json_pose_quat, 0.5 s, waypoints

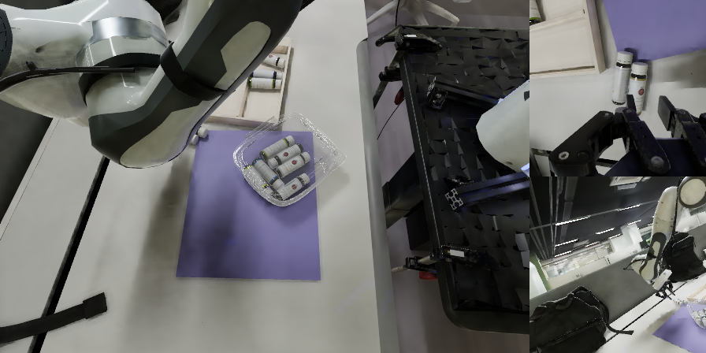R 671 7 74, -13 -41 -90, 24 87 -43, 32. Camera 452 351 566, 3 -45 -89, -100 -7 0
{"arm": {"position": [0.671, 0.007, 0.074], "rotation": [0.038, -0.131, -0.967, 0.215], "gripper": 0.032}}

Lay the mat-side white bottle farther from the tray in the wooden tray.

{"arm": {"position": [0.669, -0.021, 0.020], "rotation": [0.044, -0.159, -0.957, 0.238]}}
